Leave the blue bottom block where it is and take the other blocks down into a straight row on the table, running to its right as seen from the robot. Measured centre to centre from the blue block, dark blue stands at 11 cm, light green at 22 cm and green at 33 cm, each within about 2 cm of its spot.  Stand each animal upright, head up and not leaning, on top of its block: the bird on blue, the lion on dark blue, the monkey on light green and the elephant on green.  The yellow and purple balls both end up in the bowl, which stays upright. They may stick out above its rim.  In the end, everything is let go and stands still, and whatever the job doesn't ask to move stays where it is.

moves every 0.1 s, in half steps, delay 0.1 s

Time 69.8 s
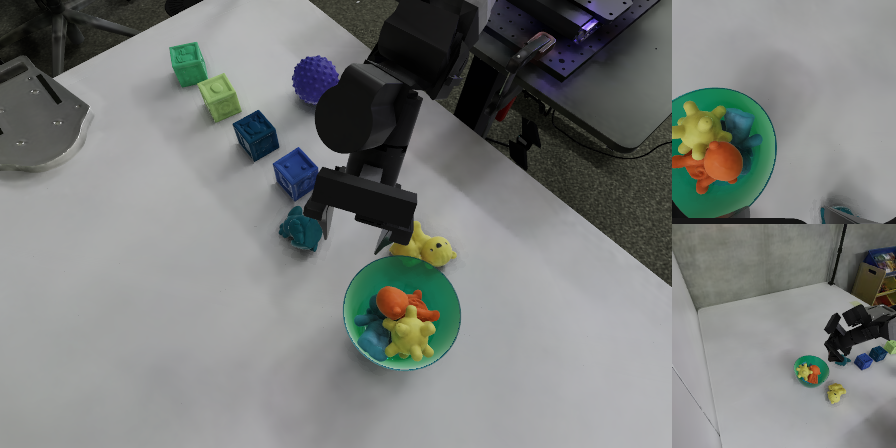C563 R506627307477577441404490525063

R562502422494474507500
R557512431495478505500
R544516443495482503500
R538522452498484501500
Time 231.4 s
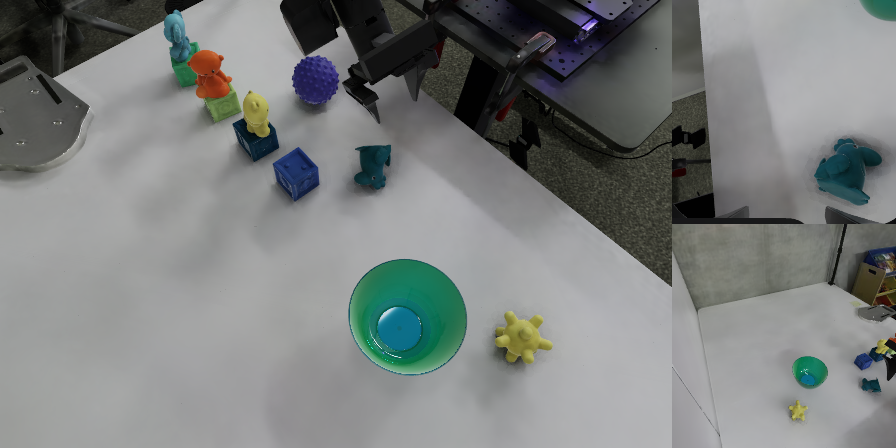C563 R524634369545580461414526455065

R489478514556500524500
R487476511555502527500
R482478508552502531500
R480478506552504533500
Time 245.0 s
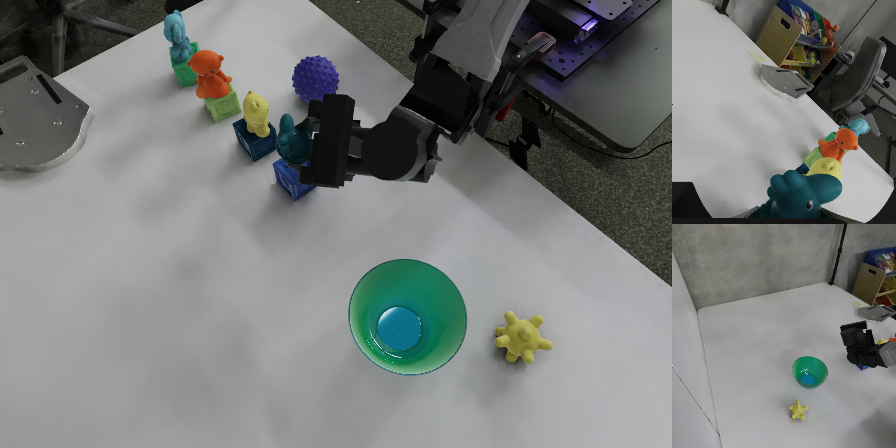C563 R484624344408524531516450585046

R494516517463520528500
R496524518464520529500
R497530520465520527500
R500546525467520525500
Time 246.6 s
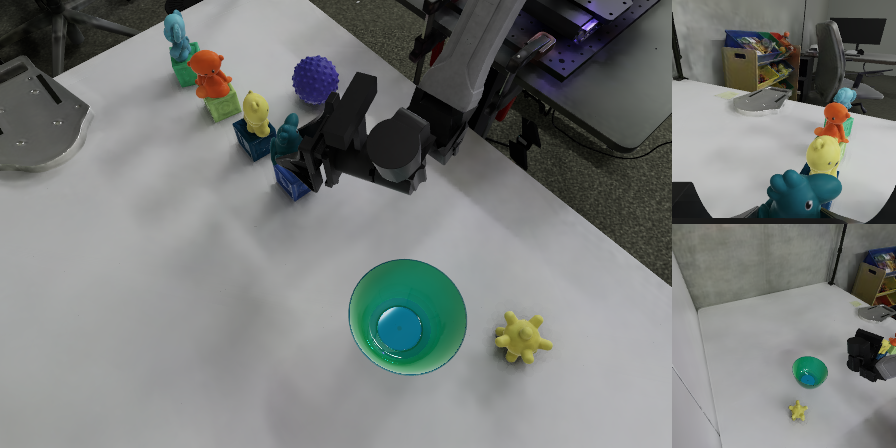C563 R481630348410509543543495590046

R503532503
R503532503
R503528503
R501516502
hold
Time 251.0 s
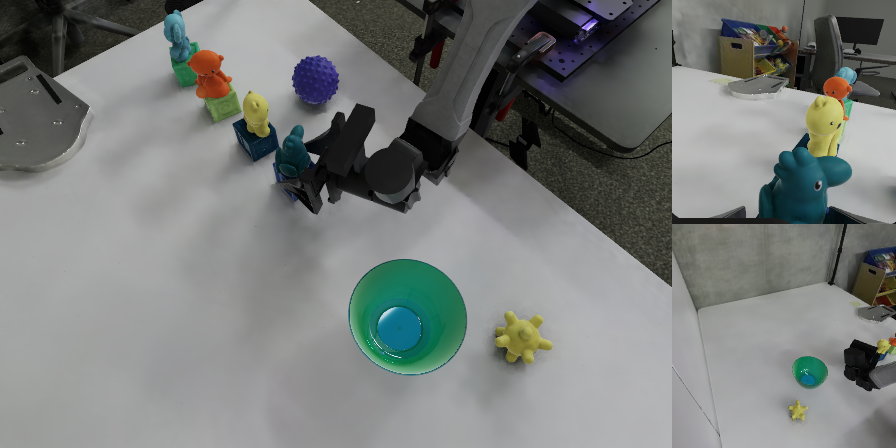C563 R482644349411509544543491590070

R505456489492506508500
R514452483492506508500
R524446475489506512500
R532438471484506515500
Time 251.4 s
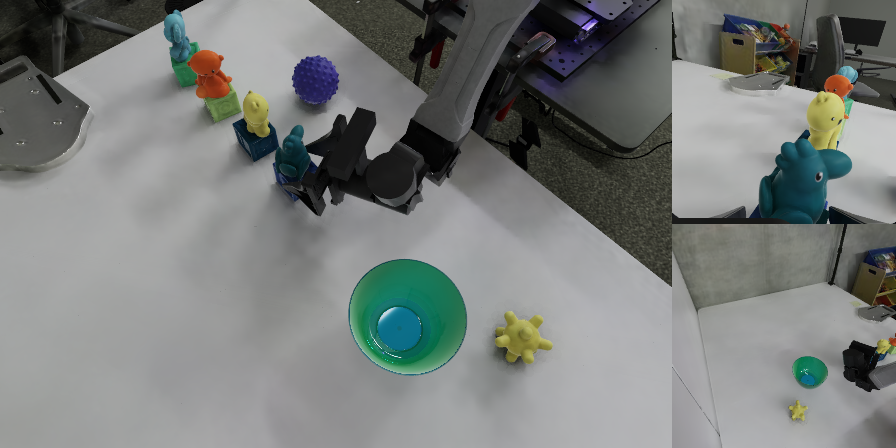C563 R484645349410510543542488590070

R531434472484508515500
R524428475484510517500
R514418477479512520500
R509414478479512520500
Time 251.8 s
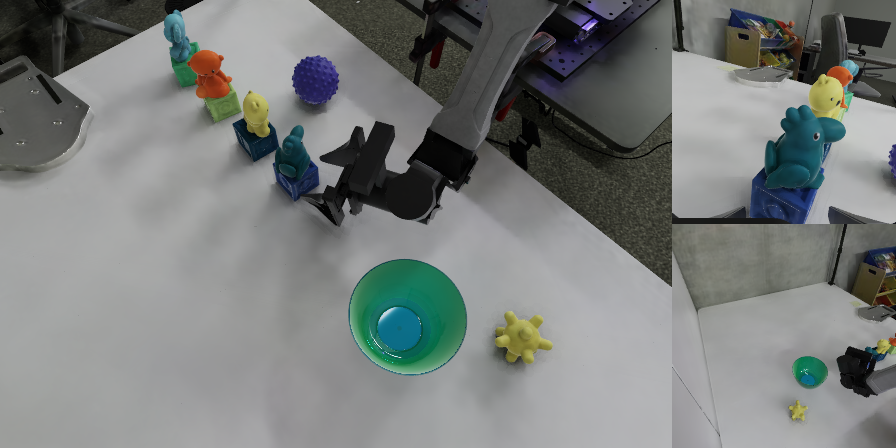C563 R490648346410511542540484590070

R505414479477510519500
R504414476476510521500
R499414477478510522500
R501416478478510522500
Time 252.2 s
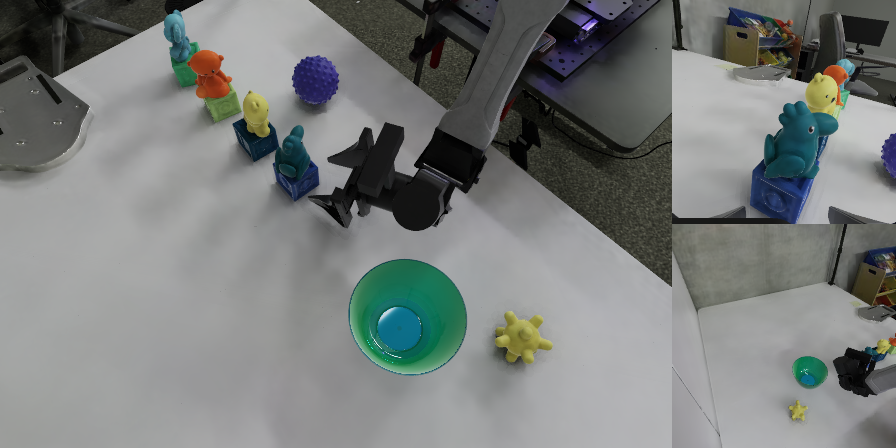C563 R493647345410511543541485590070

R503418478481510518500
R499416477481508520500
R488412471474508525500
R487412476478508522500
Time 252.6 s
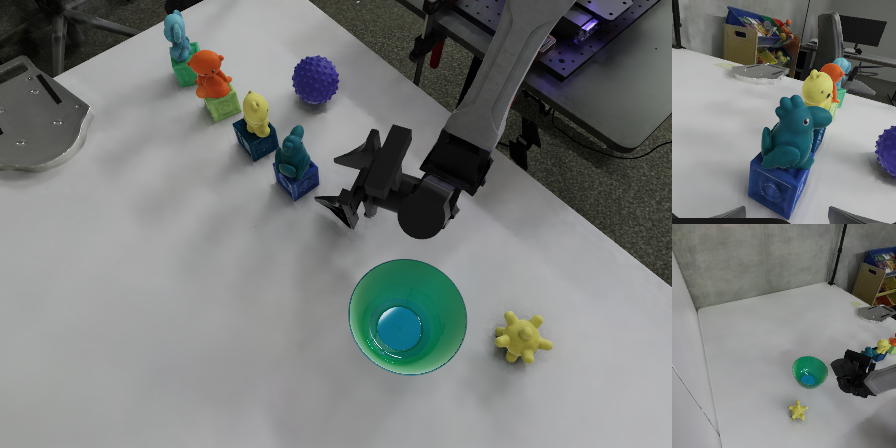C563 R495647344411511543542485590070

R489420485486508517500
R487420485484508517500
R489422485484508517500
R489428485486508515500
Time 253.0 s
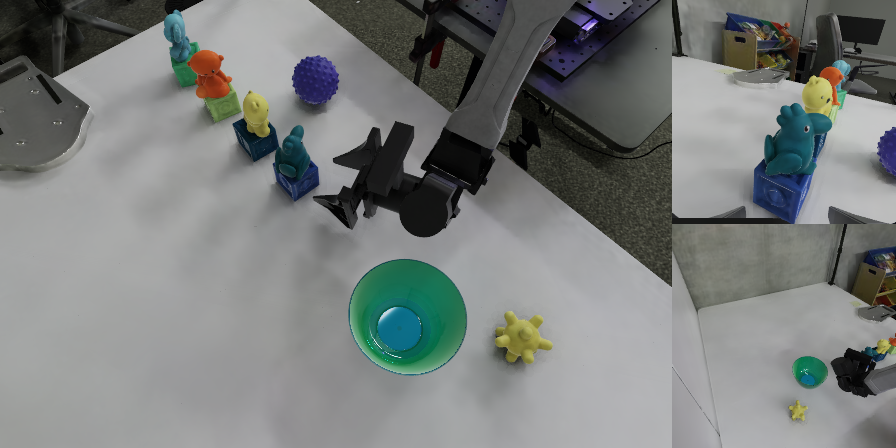C563 R495644344411510544543488590070

R491446486489506512500
R496470491492502506500
R497490493
hold
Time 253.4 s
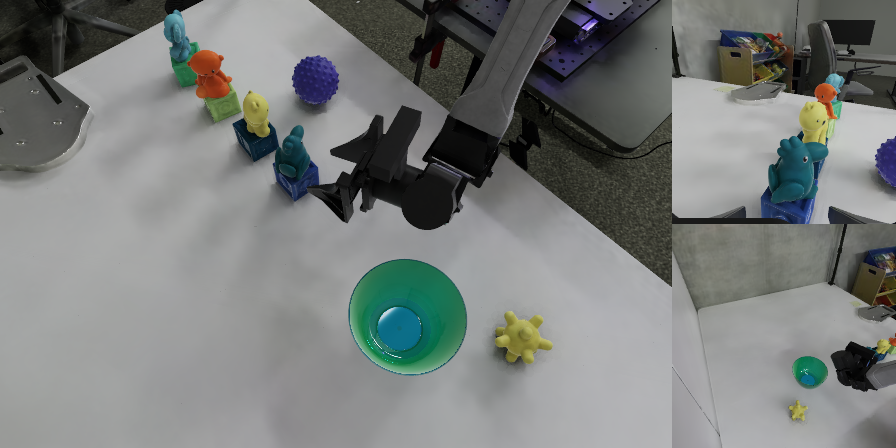C563 R494637342412507546546496589070

hold
hold
R508482502502488490500
R518464504502476482500
R526456510505466472500
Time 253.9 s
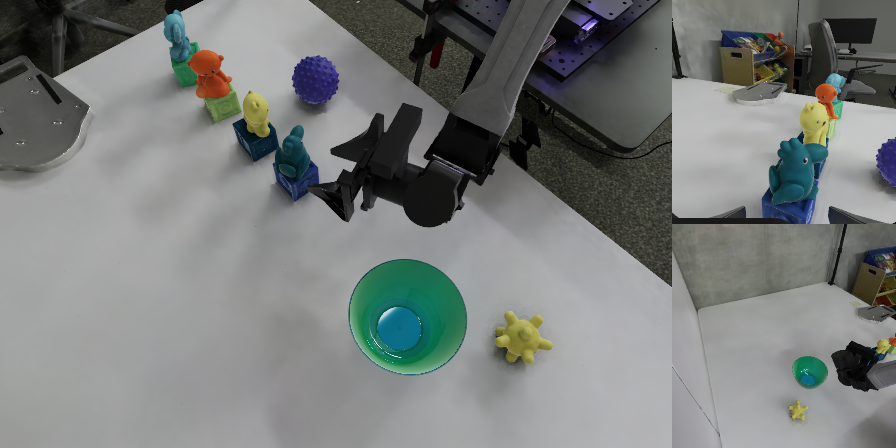C563 R495635342411508544544496590070

R525460508505462468500
R513478530508462465500
R501496558512464460500
R494512560513472464500
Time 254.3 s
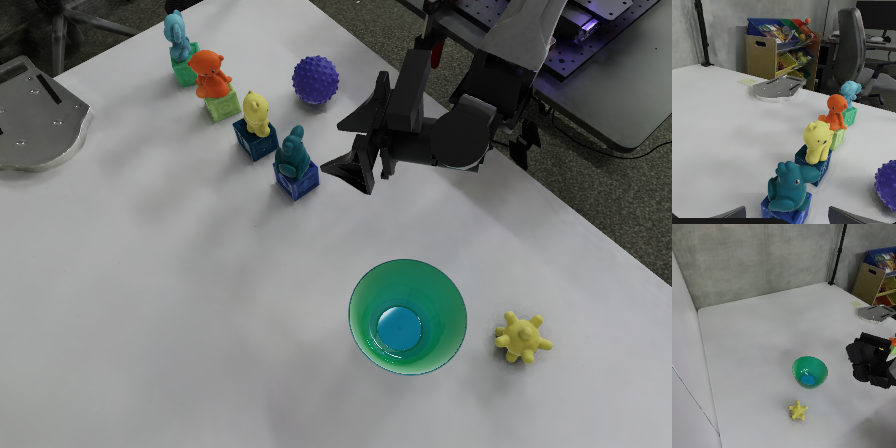C563 R498624344406519529529494596070

R485516571512476468500
R491518574510476467500
R496520579510474467500
R495518583508474467500
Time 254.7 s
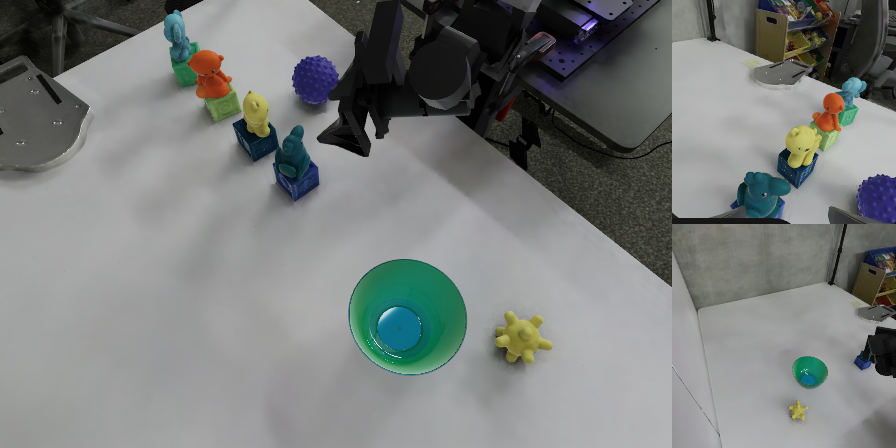C563 R496621356408532522519489597070

R498520586508474467500
R503524583505474468500
R509530584505472468500
R515536584503470468500
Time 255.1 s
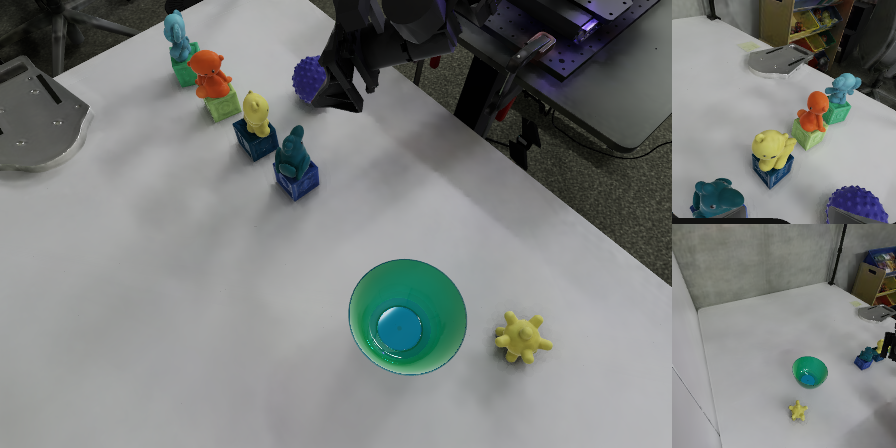C563 R493619370411543515511488599070

R518538580501468469500
R520540579499466471500
R523542569496464472500
R523540559495464476500
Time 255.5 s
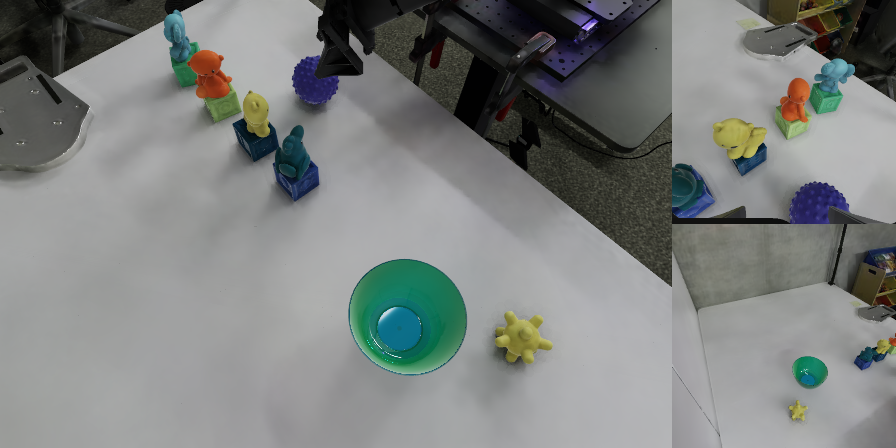C563 R494621385415553506501490599070

R521538540496468481500
R520536529498470483500
R519536523497472487500
R519534523496476489500
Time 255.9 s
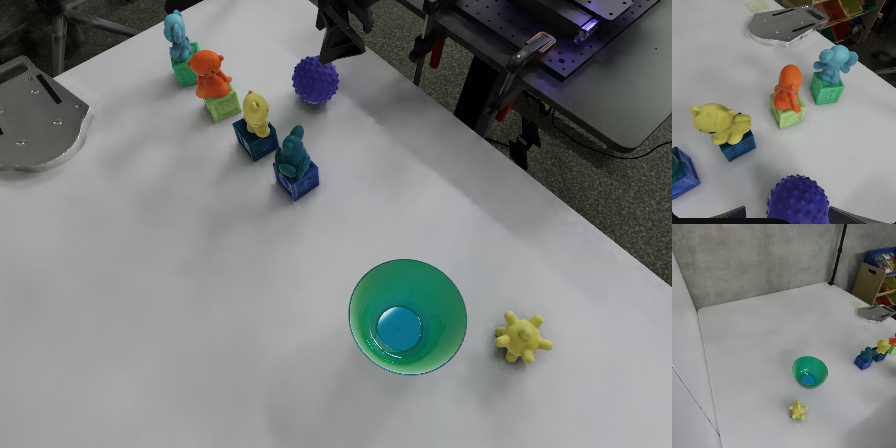C563 R494623393419559496490494599070

R521534524498478489500
R520532519498480489500
R518530519498482489500
R518528519498484491500
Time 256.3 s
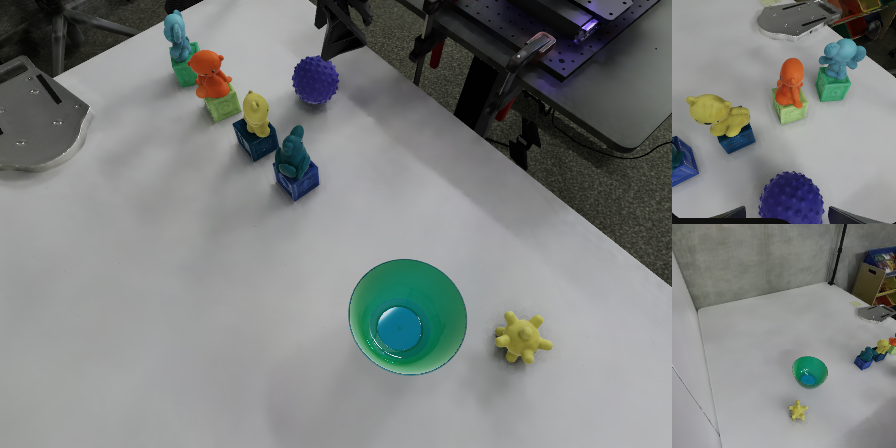C563 R494625396421560488483497599070

R518530519498486491500
R521530515500488490500
R522528511502490490500
R521528507502490492500
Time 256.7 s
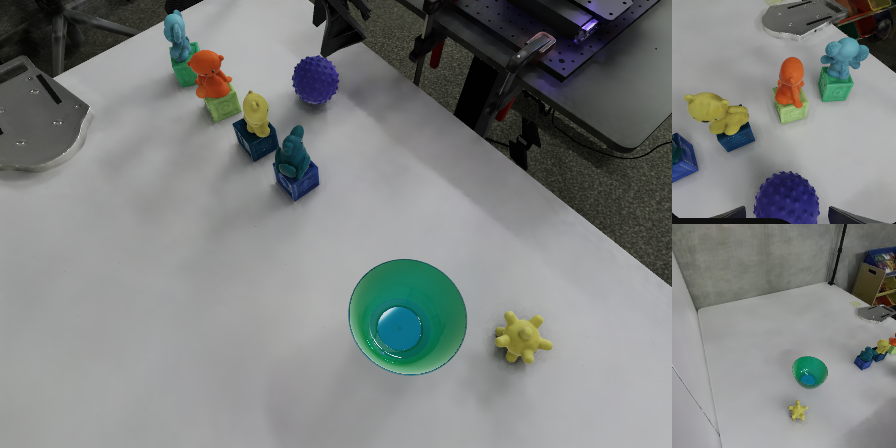C563 R493625398422560484480499598070

R520528509502492492500
R522528511502494492500
R522528511504496493500
R517524508504496493500
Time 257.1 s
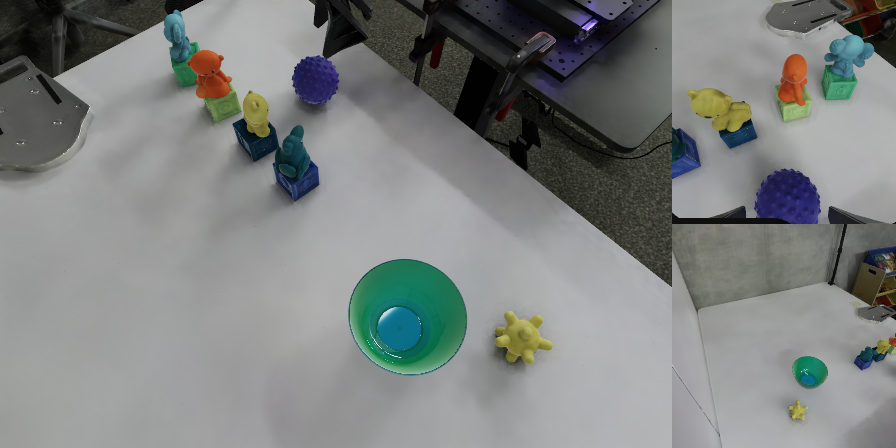C563 R495626399423561483478500597070

R507514504
R503510503
R504510501
R504510501
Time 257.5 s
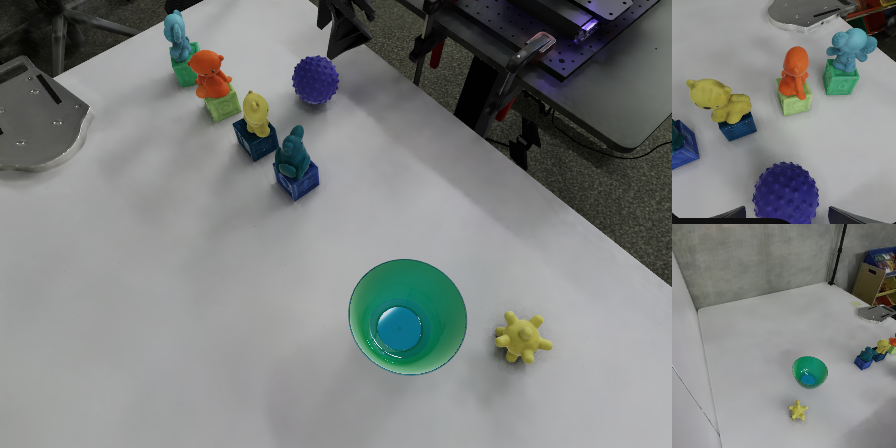C563 R495627399424562482476499597070

R504510501
R504510501
R504510501
R504508501
R502506500
hold
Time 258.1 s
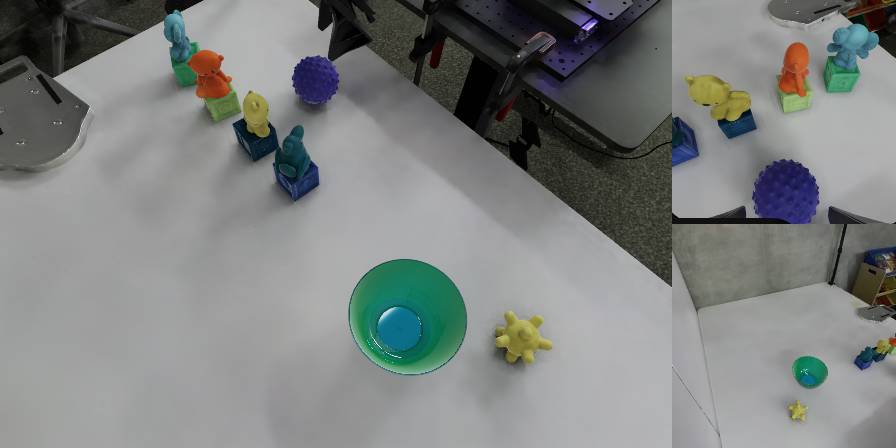C563 R496628399425563482476499597070

hold
hold
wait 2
R479518495501500496500
R455538489502500490500
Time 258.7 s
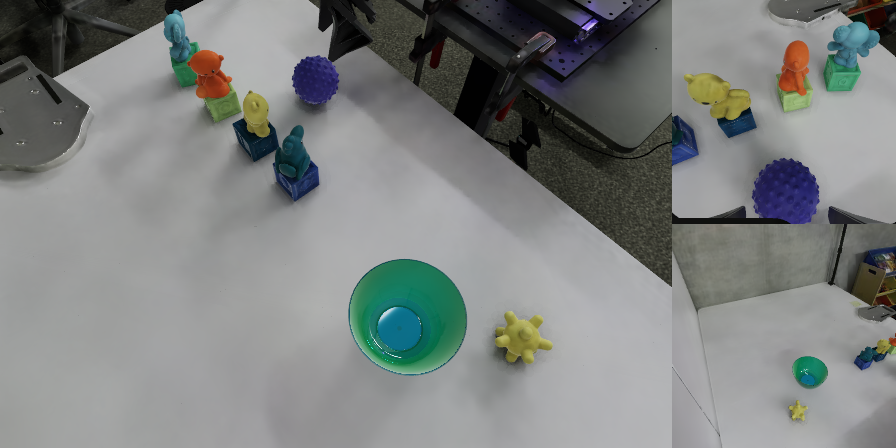C563 R496629399425564482476499597070

R447532488502500492500
R434522484500500498500
R432516484500500502500
R434522484500500500500
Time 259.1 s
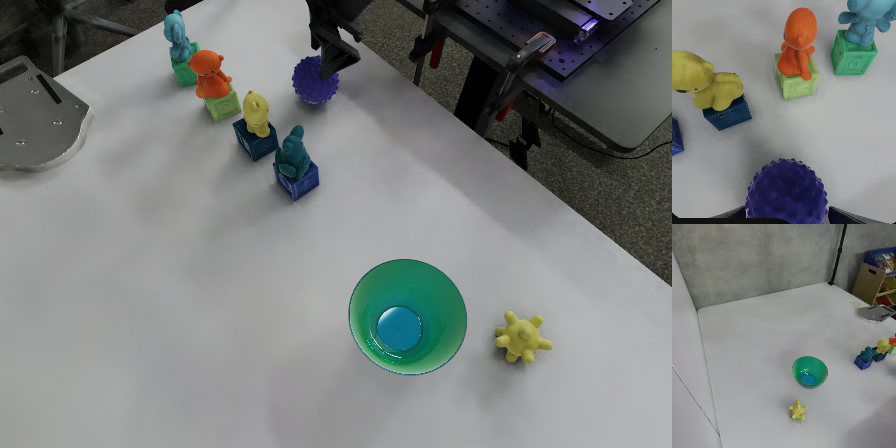C563 R491638398431571484476499597070

R455512489
R467510492
R477516494
R479522495500500502500
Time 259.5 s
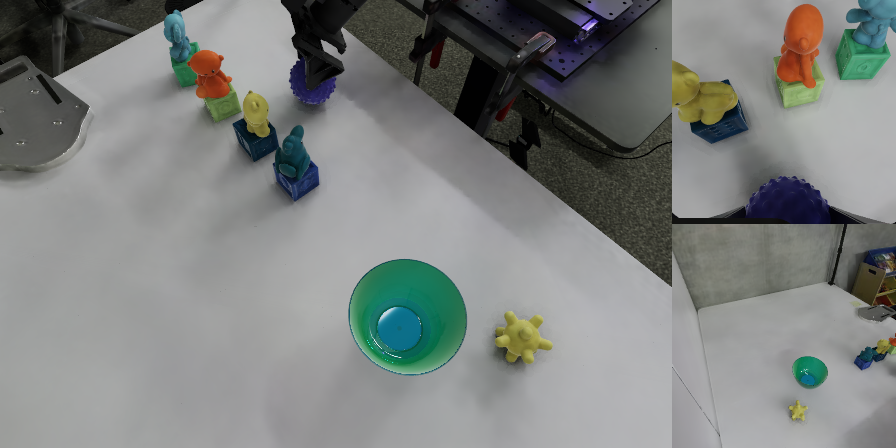C563 R486642397432571484476499597070

R484524496
R492522498
R498524500
R500528500
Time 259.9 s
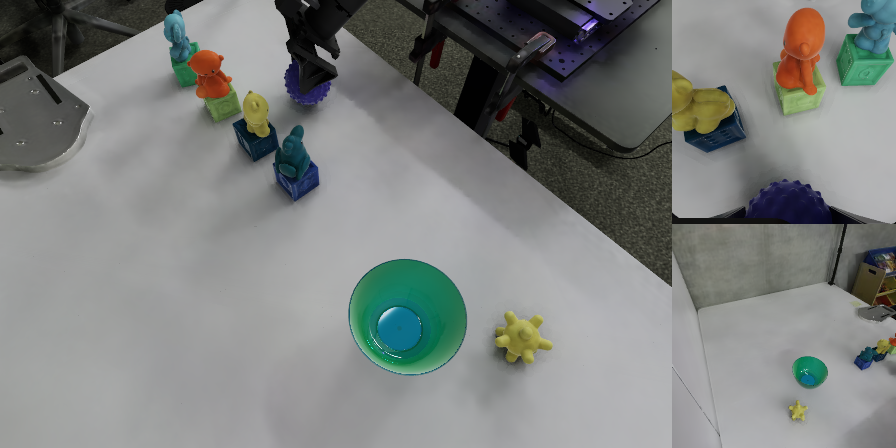C563 R483644396430570484476498597070

R502532500
R504536499
R508536500499500494500
R512534501500500492500
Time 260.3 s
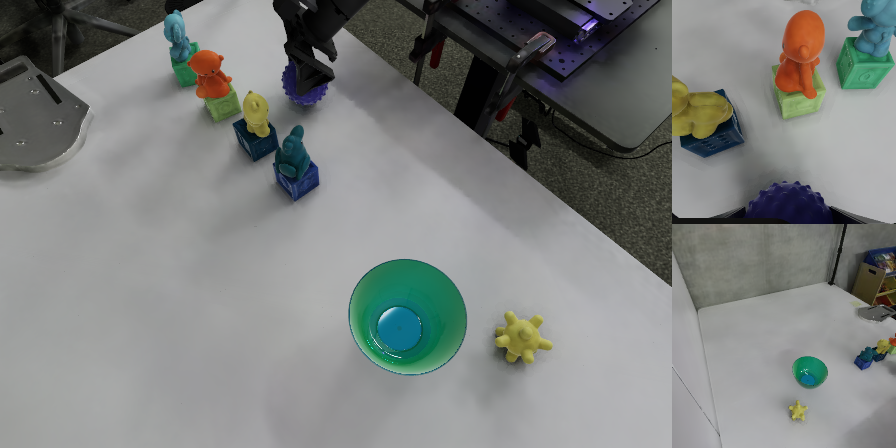C563 R482645396429568483476498597070

R514532501500500492500
R514532501500500490500
R516532502500500490500
R516530500500500490500
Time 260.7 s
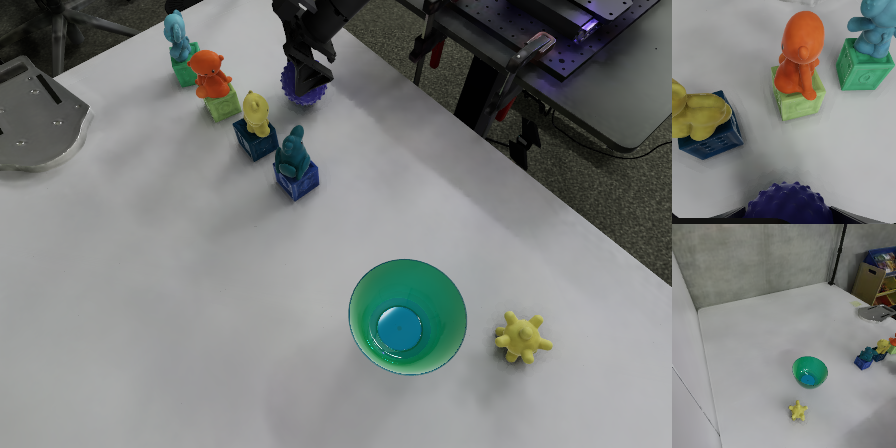C563 R481645396429568483476498597070

R518528500500500490500
R518526500500500492500
R516522500500500492500
R518524500500500492500
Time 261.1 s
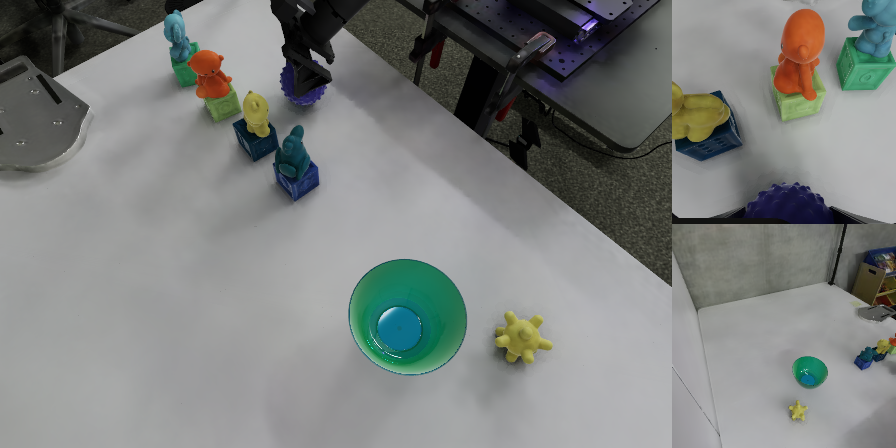C563 R481646396429568483476498597070

R518522500500500492500
R518522500500500492500
R518522500500500492500
R518522500500500492500
R518522500500500492500
R518522500500500492500
R518522500500500492500
R518522500500500492500
R522526501500500492500
R527530500500500492500
R531536501500500492500
R534538502500500492500
R536538502500500490500
R536536502501500488500
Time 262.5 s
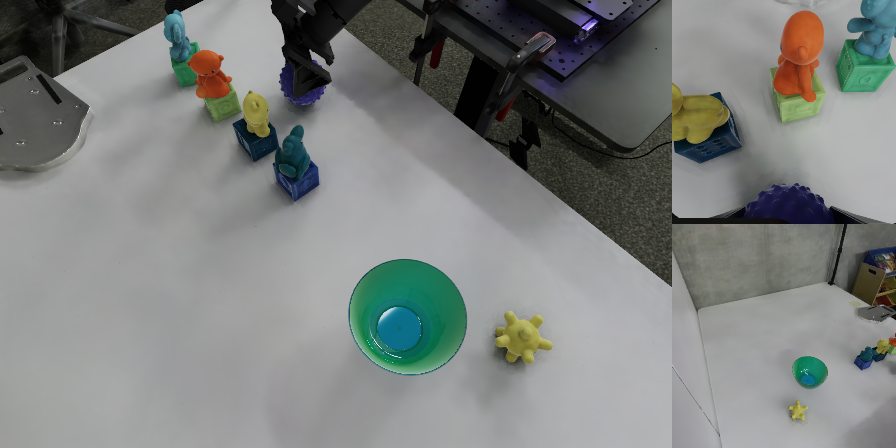C563 R480646396427567483476498597070

R536536504501500488500
R536536504501500488500
R536536504501500488500
R536536504501500486500
R536536504501500486500
R534536504501500488500
R534536504501500488500
R536536504501500488500
R536536502501500488500
R536536502501500486500
R536536504501500486500
R534536504501500488500
R534534504501500488500
R536536504501500486500
R500500500500500500500
hold
hold
R502502499
R502502499
R502502499
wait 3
R502502500500500498495
R502502500500500498495
R502502500500500500495
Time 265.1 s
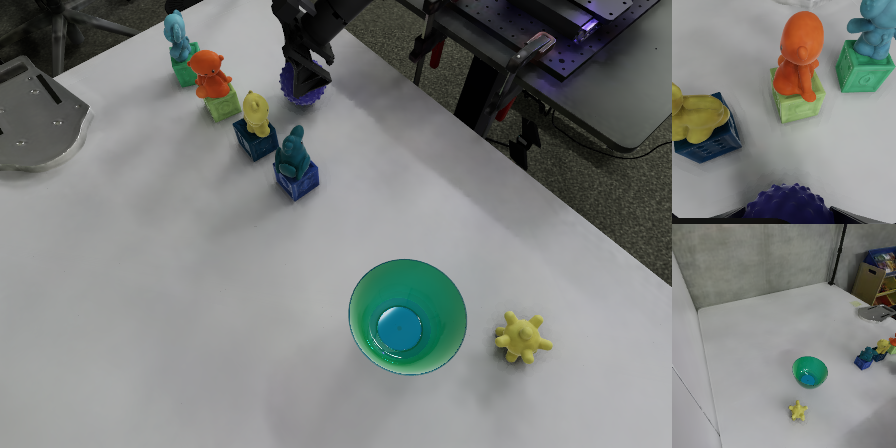C563 R480646396427567483476498597070

R502502500500500500505
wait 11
R502502500500500498514
hold
hold
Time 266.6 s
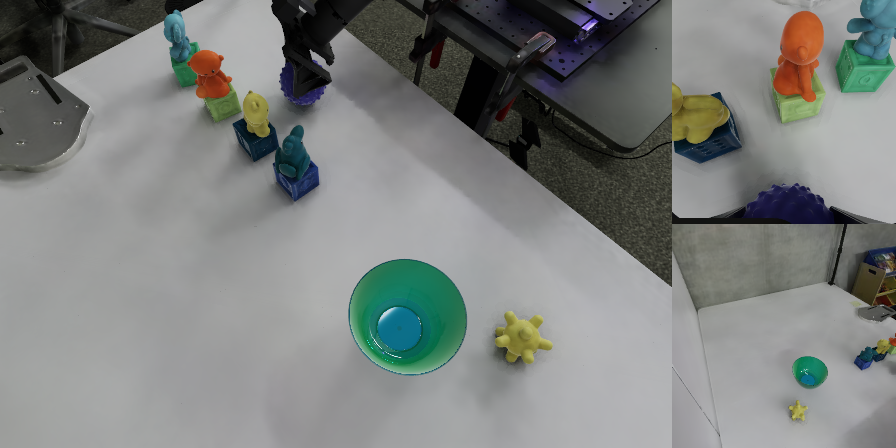C563 R480646396427567483476498597071

hold
hold
hold
hold
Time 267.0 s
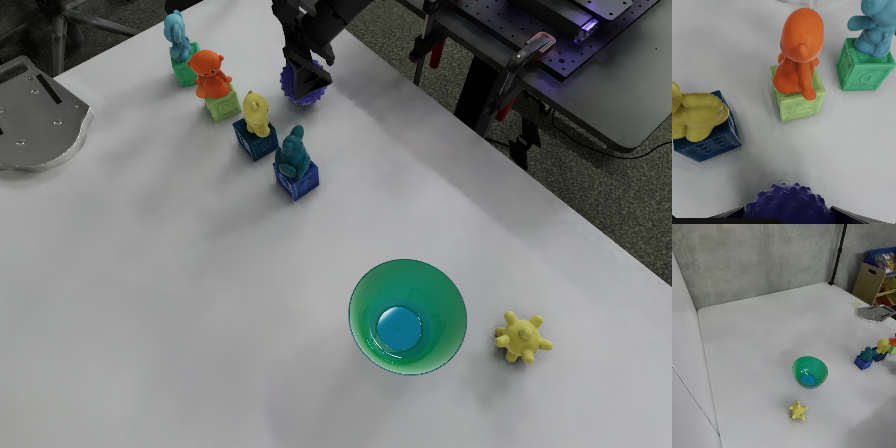C563 R481647396428567483476498597072

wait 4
R496496499
R496496499
R496496499
R496496499
hold
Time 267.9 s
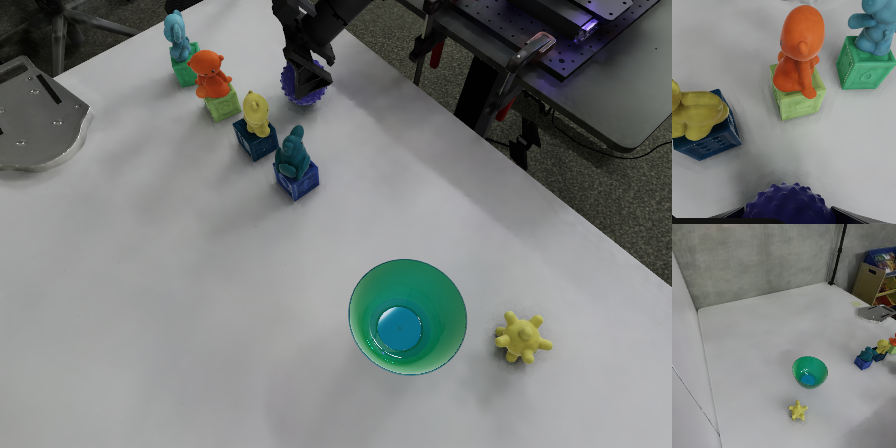C563 R481647396428567483476498597072

hold
R494498499
R490496498
R486500497
R482504496
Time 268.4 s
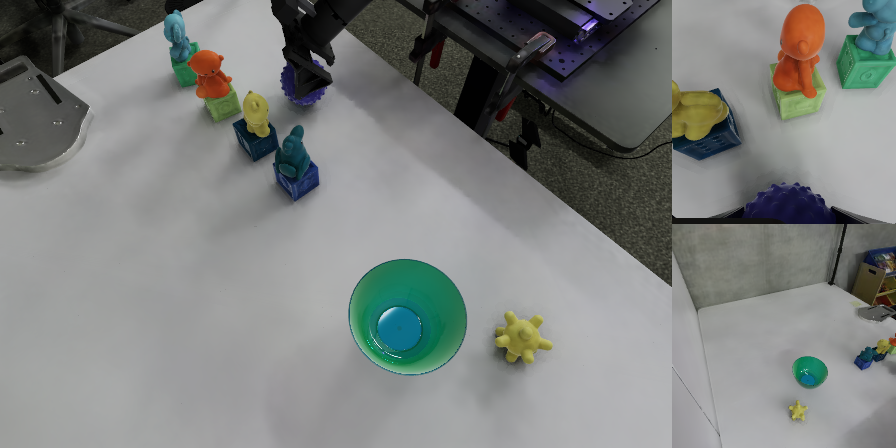C563 R481647396429568483476498597072

R481506495
R486508497
R490508498
R494508499
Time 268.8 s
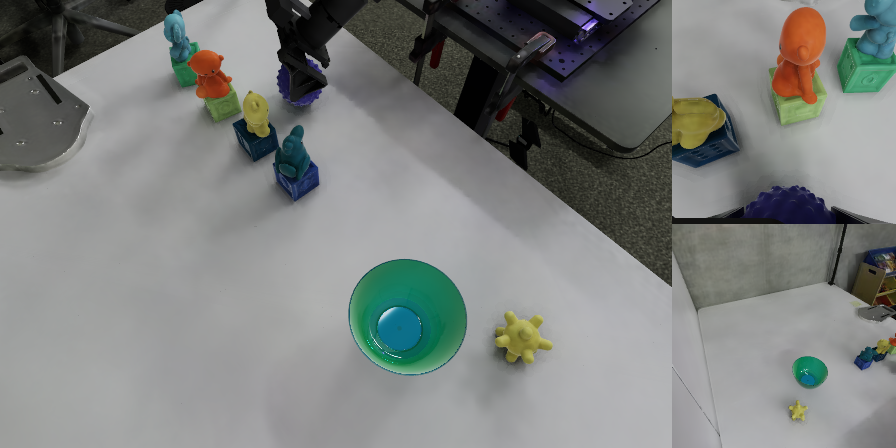C563 R479648396428568483476498597073

R496506499
R498506500
R498504500
R498504500
R498504500
R500504500
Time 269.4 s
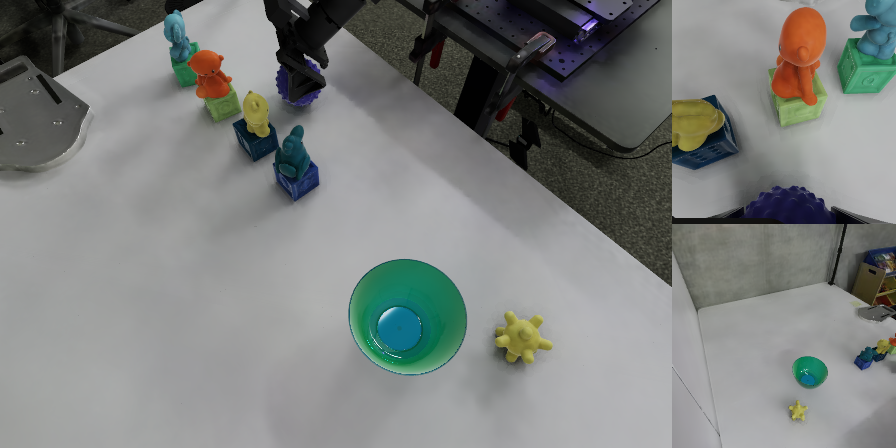C563 R478648396428567483476498597073

hold
R502504499
hold
hold
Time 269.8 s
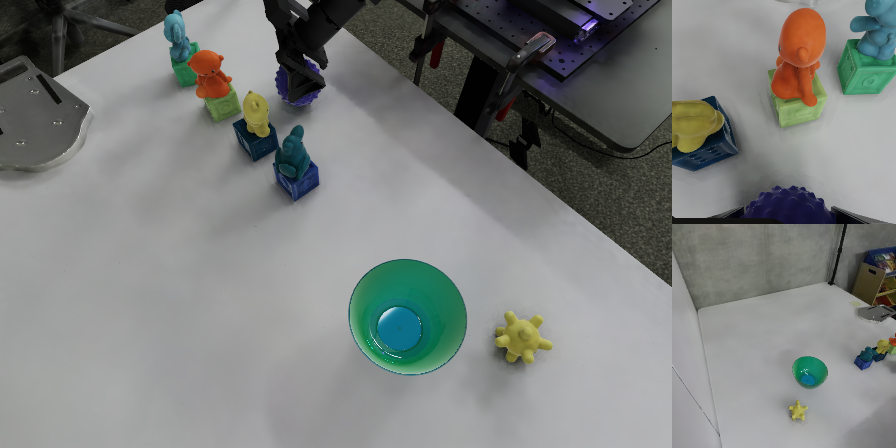C563 R478648396428567483476498597073

hold
hold
R502502500500500500460
R502502500500500500460
R501502502500500500460
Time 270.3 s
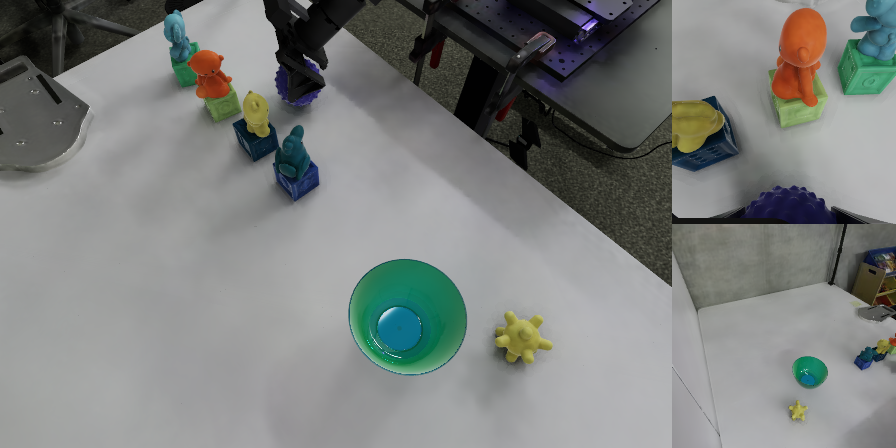C563 R478648396428567483476499597070

R501502502500500500460
R502502500500500500460
R502498500
R500494500
R498490500500500502490
R496486499
R496486499
R496486499
R496486499
R496486499
R496486499
R496486499
R496486499
R496486499
R496486499
R494486499
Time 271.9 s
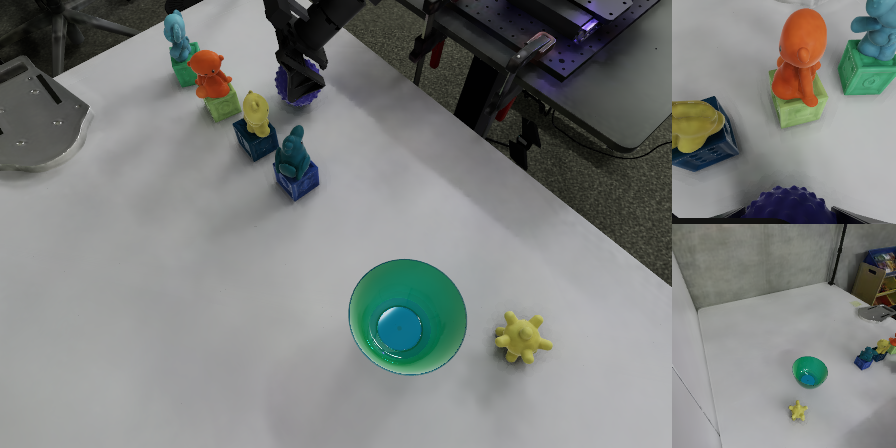C563 R478648396428567483476499597070

R494488499
R494488499
R494488499
R494488499499500504514
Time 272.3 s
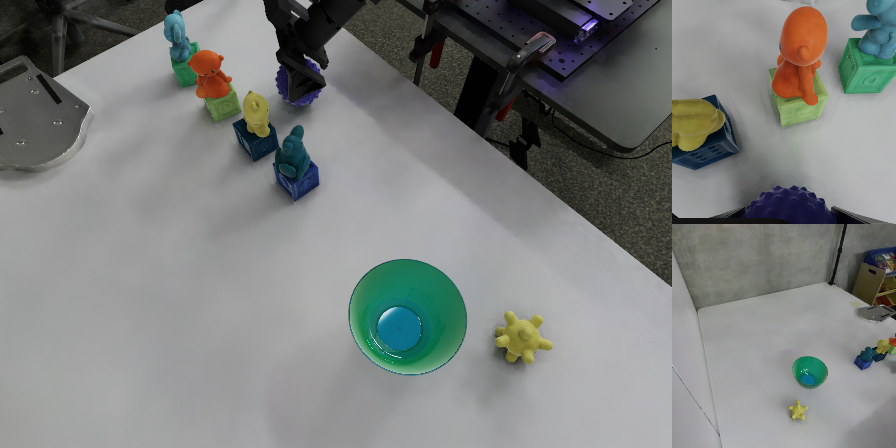C563 R478648396428567483476499597070

R494490499
R494490499
R494490499
R494490499
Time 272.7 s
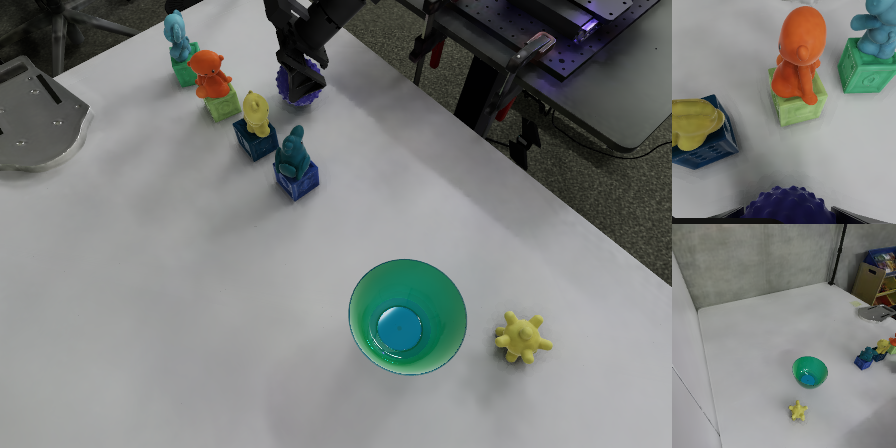C563 R478648396428568483476499597073

R494490499
R494492499
R490488498
R488486497
R488486497
R488486497
R488486497
R488486497
R488486497
R486486497
R486486497
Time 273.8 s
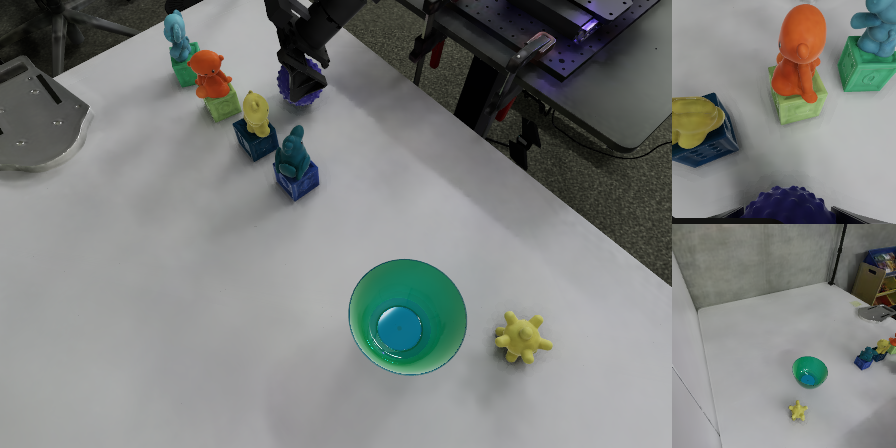C563 R479648396429568483476499597073

R486488497
R486488497
R488490497
R494494499
R498496500
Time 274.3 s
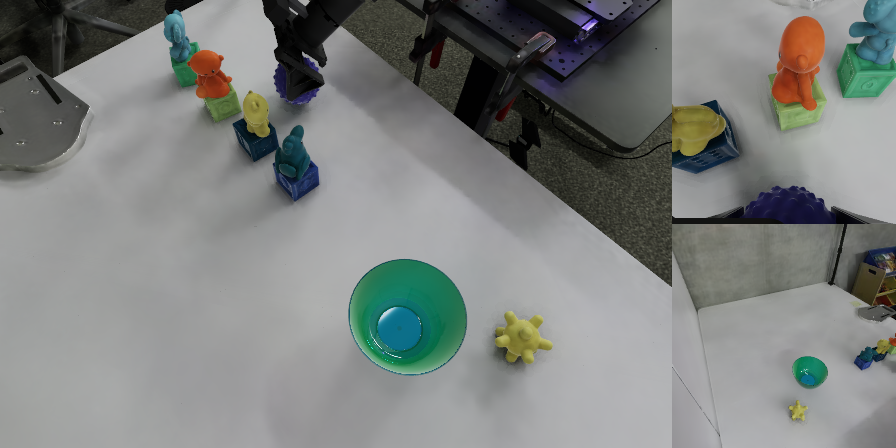C563 R477647396428567483476499597073

R500500500
hold
R500500500500500500495
R500500500500500500495
R500500500500500500495
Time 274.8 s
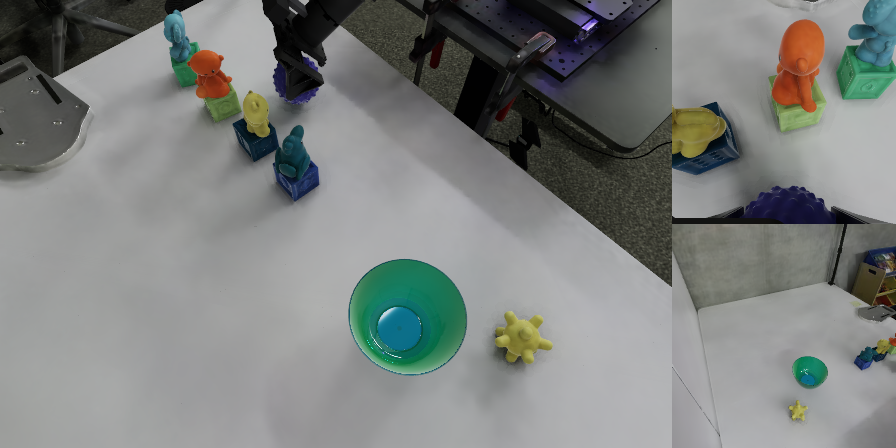C563 R477646396427567483476499597073

R500500500500500500505
hold
R492480498499500506500
R484460496498500510500
R494448474500494500500
R508446450503490488500
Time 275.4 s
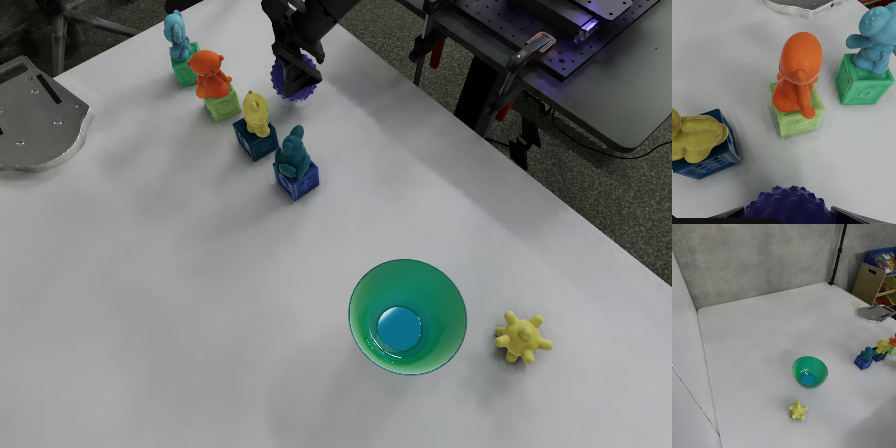C563 R476643395427566483476499597072

R523458429507484481500
R532468415507480477500
R527482437506486483500
R532488444507486481500
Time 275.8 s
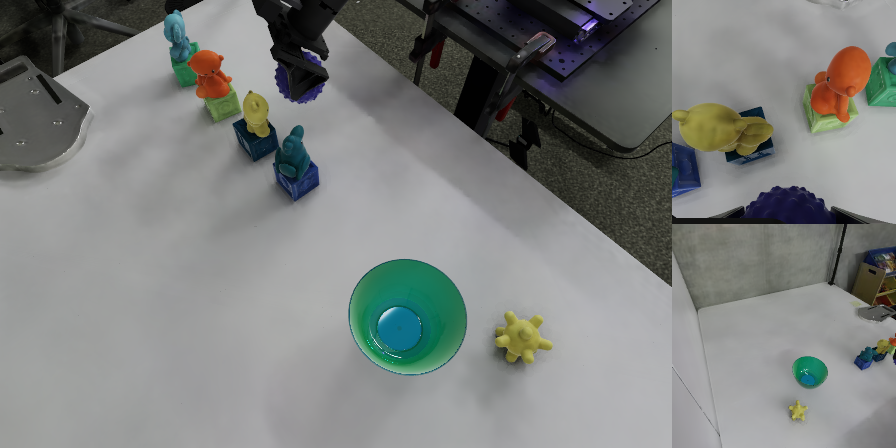C563 R481637385438575480467499595072

R543490447510486476500
R533490454507488481500
R536488445506486483500
R548492446509484478500
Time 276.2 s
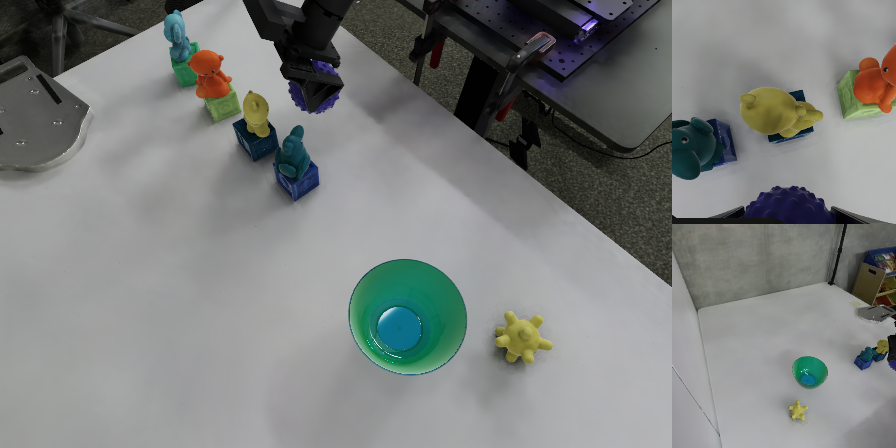C563 R487634377450584479460499592072

R543500457509488481500
R546504451511486480500
R560512455515484473500
R548518464511488478500
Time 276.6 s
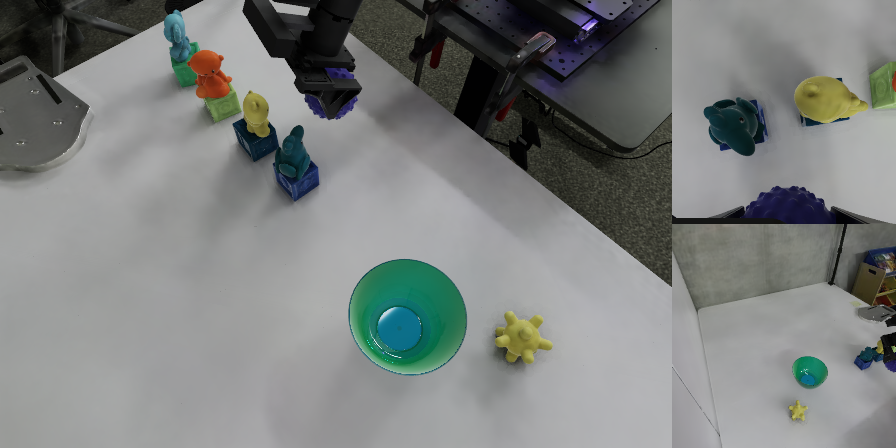C563 R495630370462590480452499588072

R552534461514486477500
R571548468520486468500
R563554476519488472500
R565556470519486472500
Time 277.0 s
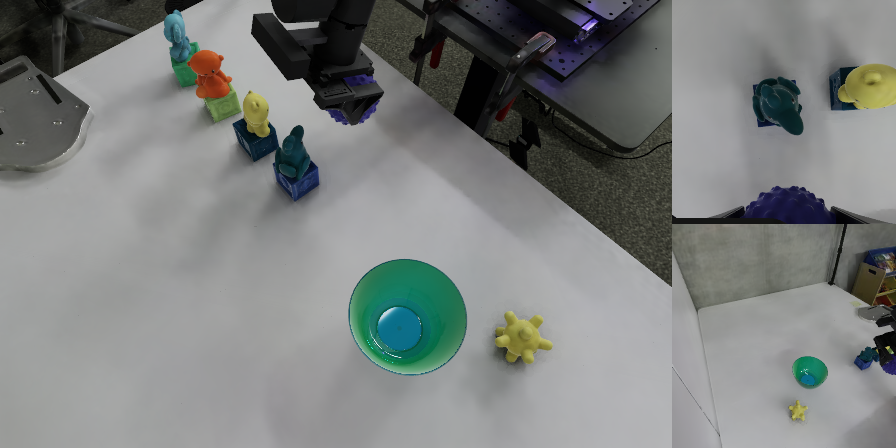C563 R504628364474595483445500584072

R570552471522486468500
R556550478518488476500
R561556475520486476500
R573560478525486471500
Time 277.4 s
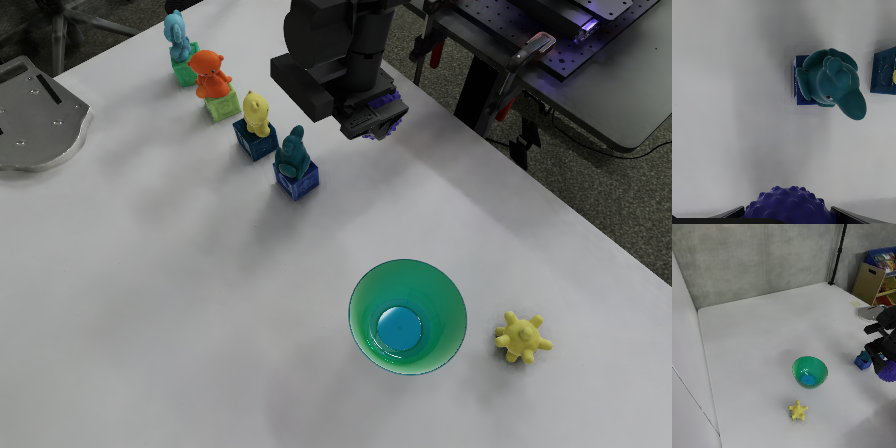C563 R513629358487599490438500579072

R559558485521488474500
R563566484522488475500
R566566489524488475500
R558564491522490476500
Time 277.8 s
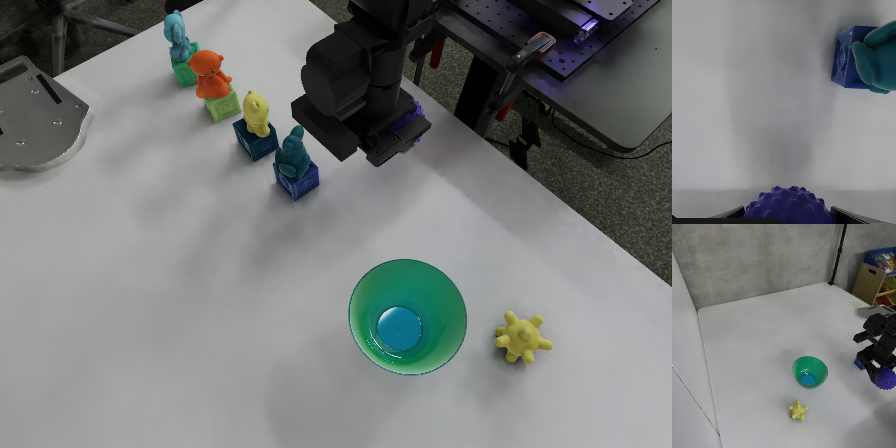C563 R521632354499600498432500574072

R555570494521490480500
R546570498519492482500
R538566503518494484500
R535562506516496485500
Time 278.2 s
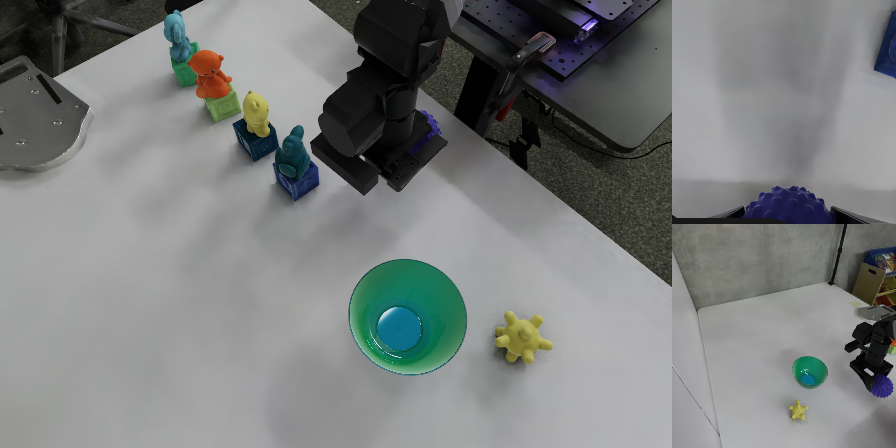C563 R528637351506600505428501569072

R529554509513498489500
R524552510512498491500
R520552511510500492500
R520556513510500492500
